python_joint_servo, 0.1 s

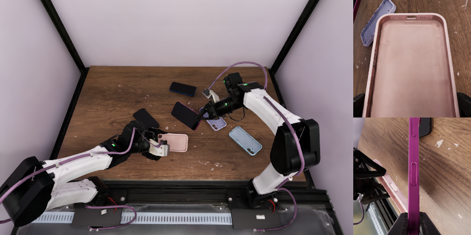R joints 15 94 73 -55 -50 -5, 290 -94 174, -4 78 -62, 43 -55 -71, 8. L joints -42 67 25 5 18 57, 210 53 99, 37 -72 -58, -81 5 -58, 75. Camera -148 4 845, 54 0 -84, 1 -100 1
right.servo_j([0.261, 1.633, 1.273, -0.955, -0.878, -0.087])
right.gripper.move(0.008)
left.servo_j([-0.733, 1.163, 0.428, 0.083, 0.308, 1.002])
left.gripper.move(0.075)

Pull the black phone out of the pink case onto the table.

right.servo_j([0.257, 1.689, 1.191, -0.657, -0.956, 0.072])
right.gripper.move(0.000)
left.servo_j([-0.869, 1.280, 0.449, 0.123, 0.171, 0.764])
left.gripper.move(0.070)
